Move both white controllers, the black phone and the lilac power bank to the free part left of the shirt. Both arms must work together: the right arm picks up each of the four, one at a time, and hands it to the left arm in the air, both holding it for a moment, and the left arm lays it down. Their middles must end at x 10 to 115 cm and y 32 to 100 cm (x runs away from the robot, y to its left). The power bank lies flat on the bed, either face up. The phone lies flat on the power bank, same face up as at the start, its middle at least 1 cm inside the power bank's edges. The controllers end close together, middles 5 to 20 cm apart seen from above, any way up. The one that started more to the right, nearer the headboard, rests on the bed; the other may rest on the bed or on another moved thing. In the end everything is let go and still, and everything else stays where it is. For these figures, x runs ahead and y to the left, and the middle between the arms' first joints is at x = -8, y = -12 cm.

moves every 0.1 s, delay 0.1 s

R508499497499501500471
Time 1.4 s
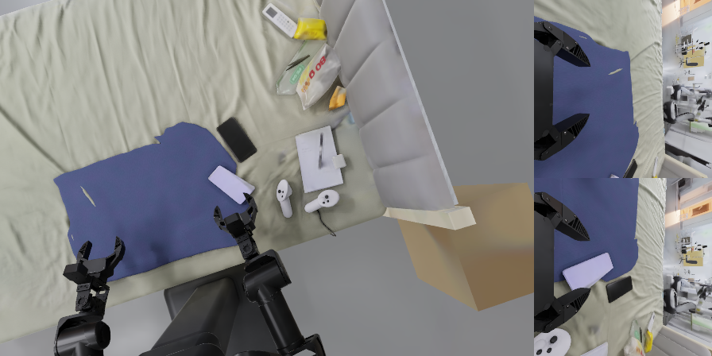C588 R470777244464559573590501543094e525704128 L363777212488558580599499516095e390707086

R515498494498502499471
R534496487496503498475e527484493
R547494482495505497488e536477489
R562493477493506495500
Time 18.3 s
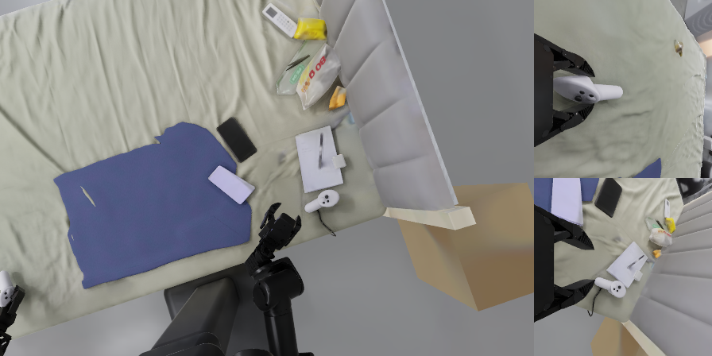C588 R526767231542577548575500433066e514704121 L271796159471579554588501547058e349695090

R542516500500525500500 L500505501
R539521502500522500500
R526523501499514500500e505507519
R513522503499505500500e514502514
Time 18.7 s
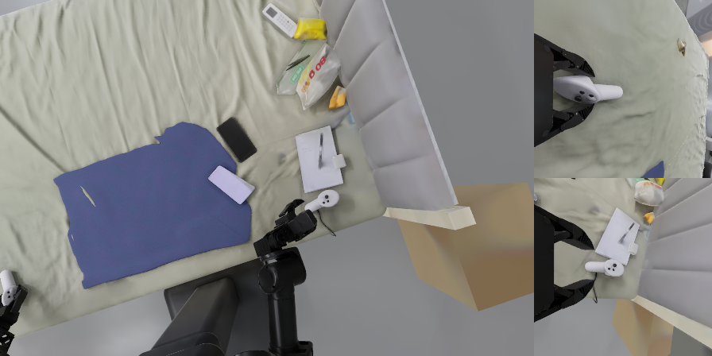C588 R541773231555577533551501414066e514707127 L271797159471579554588501547058e349696092

R504514501
R500506499
hold
hold
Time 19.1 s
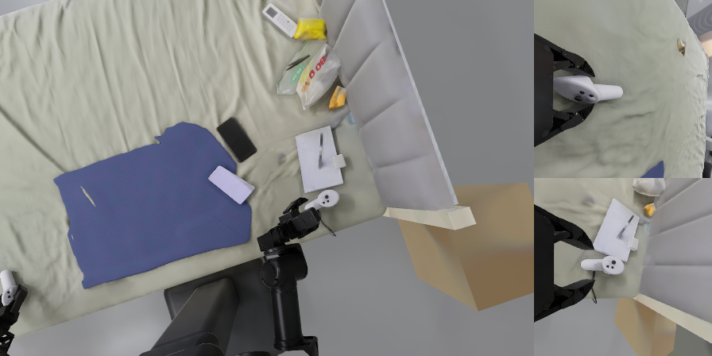C588 R542777232555577532551500414066e516707130 L271797159471579554588501547058e349696092

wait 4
R501507501 L500500500500500500537
R503514502 L500500500500500500537
R507526504500501500500 L501493498500500500534
R510534506e514502519 L503486495500500500519
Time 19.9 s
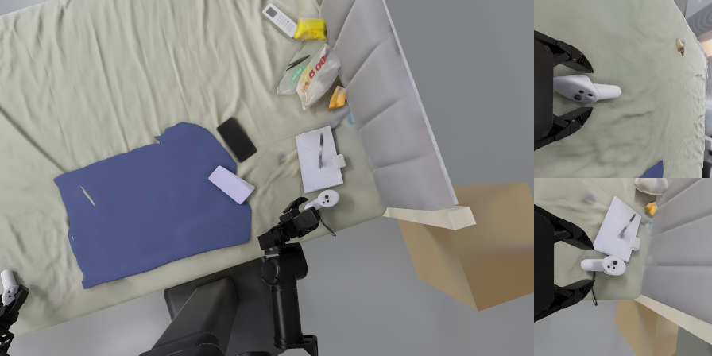C588 R543782233555577533551500414066e517708132 L271796160471578555589501546088e349695090

R510532504e519501520 L505472489500499500507
R509526504 L507461485
R504519502 L505466487
R504513502 L504477490
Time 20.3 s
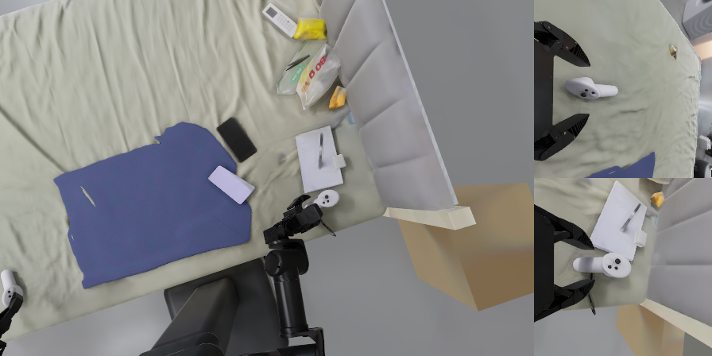C588 R546793234555577532550500414066e521708138 L273783156470578555588501547095e351691081

R502506502e512498508 L503490494
R501502501e512497506 L501497496
L501501497
R499501498 L501502498
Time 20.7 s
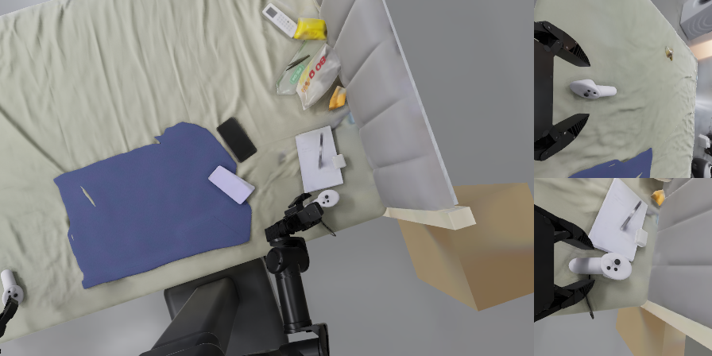C588 R547794235555577532550500414066e523708140 L274780155470578555588501547095e351688078

hold
hold
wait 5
R500500500500501500460 L502497501500501500500
R500500500500501500460 L504494502
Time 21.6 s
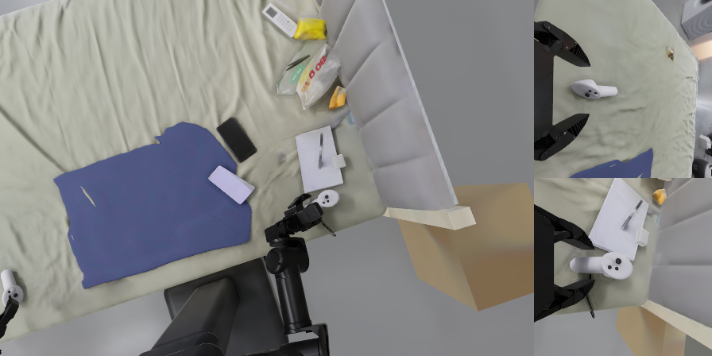C588 R547795234555577532550500413059e523708140 L274780155471578555588501547095e351688077

R500500501501500500460 L508488506500503500500
R500500501501500500460e514496506 L511483508500504500500
R501500500500500500466e516495507 L516477512500506500500
R501500500499499499466 L519474514500507501500
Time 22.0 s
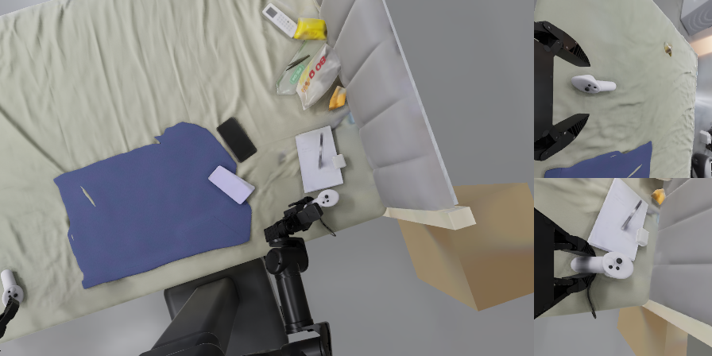C588 R547794235555577532550500413035e525707141 L279775158474579556591500542095e352685074

R500492499500500500466 L525472518500509501500
R501483500 L529472520500511500500
R495466501501497500490e527486494 L532474523501513500500
R489453502501494500490e533481491 L534478523501514501500
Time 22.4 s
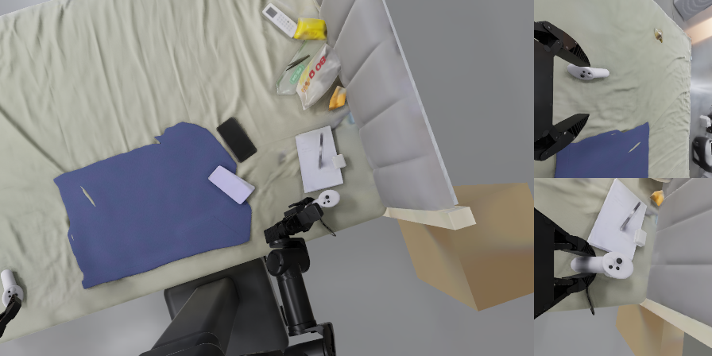C588 R546785234555577533552500414035e531704138 L292763167483578560596500527095e350680070

R471456502501483500490 L536483523500515500500
R454466500500475501490 L537486524500517500500
R447483497499471501490 L538490525500517501500
R446494497499471501490 L539493525500517500500
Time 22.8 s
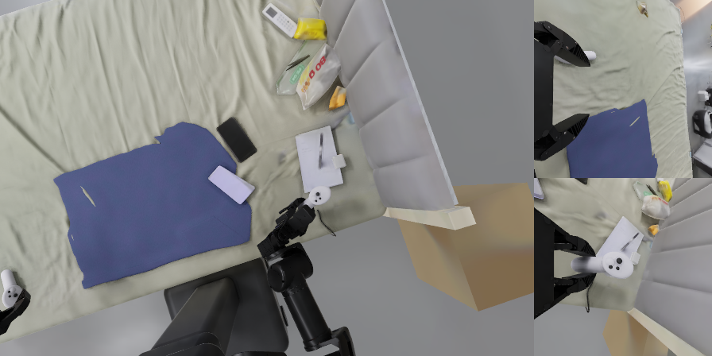C588 R533773236544576549574501433035e540698135 L305759175495578562600500508095e347677070

R447501494498471500490 L540495526500519500500
R446502495498471500490 L539497526500519500500
R446502494498471501490e516490512 L540499526500519500500
R447502494498471501490e514491514 L539498526501519500500
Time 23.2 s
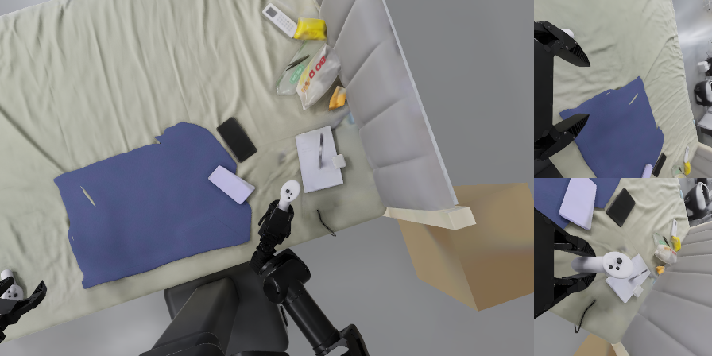C588 R512773236521576561595499468035e548693138 L321758185512579561598500482095e341674075

R448502494499472501490 L539498526501518500500
R447502495499472501490 L540498526501518500500
R447501495499472500490 L540497526501519500500
R448501495499471500490 L539498526500519500500
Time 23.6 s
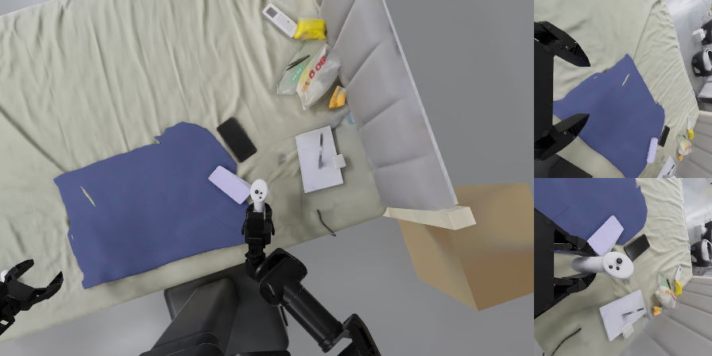C588 R492774236496577564600498508035e551691145 L337757194527578556590499457095e333673084

R447501494499471501490 L538498526500518501500
R448501494499472501490 L538497527501519501500
R449501494499472500490 L539497527501519500500
R451501494499471500490 L537497527501518500500
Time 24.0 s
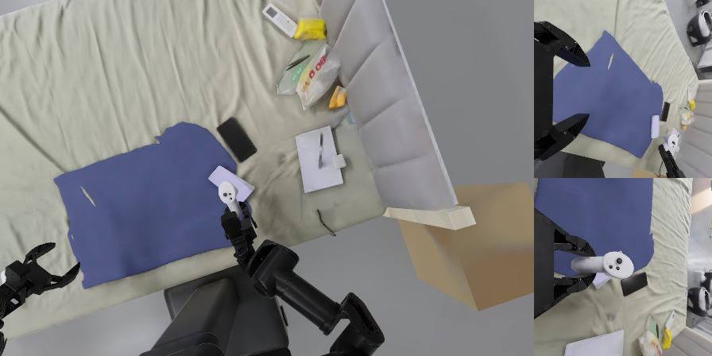C588 R470774235470577557588499547035e552691158 L352757204541578547576499435095e328675097

R452502495499471500490 L538497528501518500500
R453502495499472499490 L539497528501518500500
R452502494499472499490 L538497528501518500500
R452502494499472500490 L538497528501518500500
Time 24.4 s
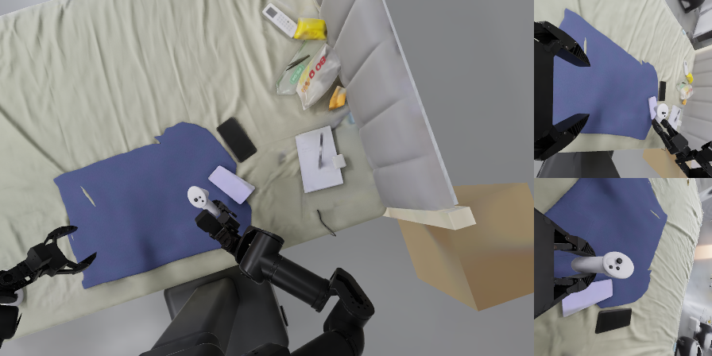C588 R450774234451577540561498579035e547693173 L368757213551578535557499418095e330683110

R452502493499472500490 L535497527501517500500
R454503494499472500490 L533497525501515499500
R454503494499472500490 L526497520501512500500
R455504494499472499490 L521498516501510500500
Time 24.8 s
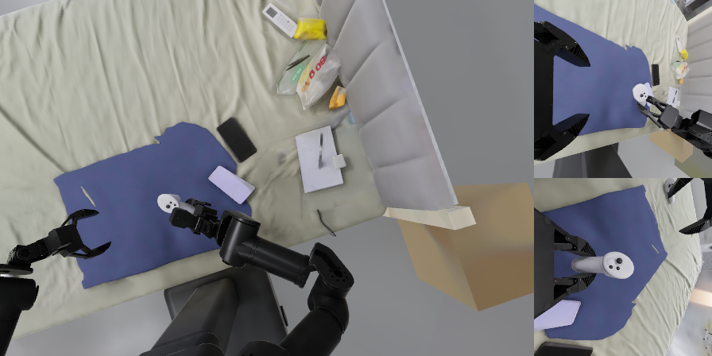C588 R429774233439578517525499597035e535695188 L381756222558578523538499407095e333689124

R455504493499472500490 L514498511501507500500
R456504494499471500490 L509499508501505500500
R463506495499474499490 L504500504
R467505497500477499490 L501500502
